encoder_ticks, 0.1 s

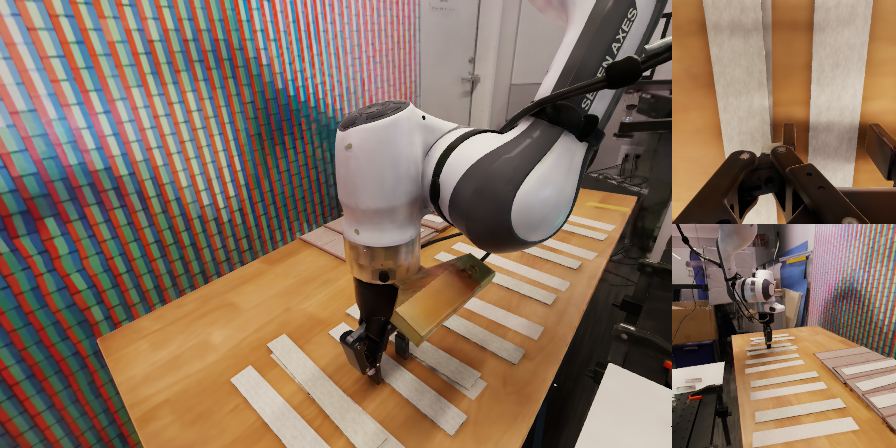R joints 21 37 25 -114 -28 145 65, 413 425 12, -1 -2 -100, 1 100 -3, 50. Camera 187 673 396, 71 -56 -43, -65 -76 -9
2285,2471,2327,747,1730,3697,2791,50

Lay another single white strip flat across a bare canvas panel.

2287,2472,2325,749,1731,3697,2793,45
